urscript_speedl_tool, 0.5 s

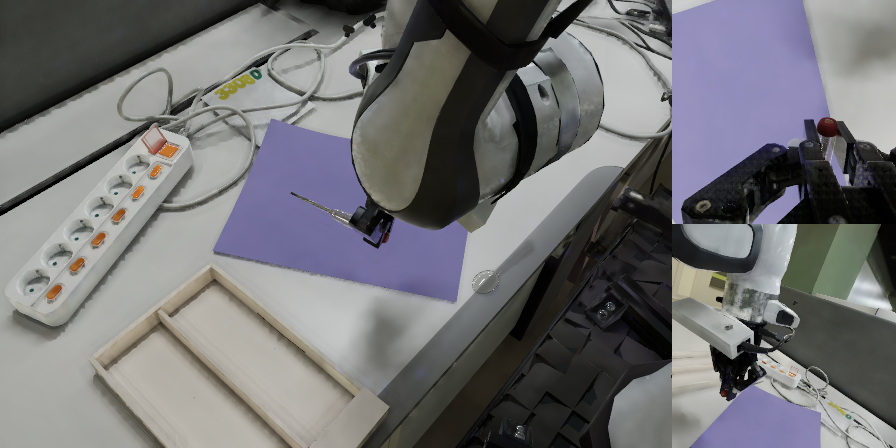R 49 512 413, -11 99 7, -53 0 -85, 18. Camera 608, 0 77 64, 100 0 0

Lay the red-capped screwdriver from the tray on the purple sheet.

speedl(in_tool([-0.020, -0.084, 0.057, 0.01, -0.01, 0.00]), a=5)
rq_move(255)
